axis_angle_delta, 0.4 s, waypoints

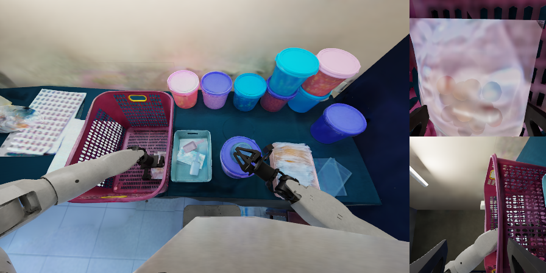R 358 -69 352, 64 77 -1, 0 0 -100, 59. L 398 354 16, 0 -23 -97, 0 97 -23, 90. Base. Head 0 63. Camera 160 59 894, 44 0 -90, 0 -100 0

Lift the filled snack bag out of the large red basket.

right position: 0.0 0.0 0.0; gripper: 6.0
left position: -0.2 -0.1 1.1; rotation: -1.00 -0.02 0.05 2.6
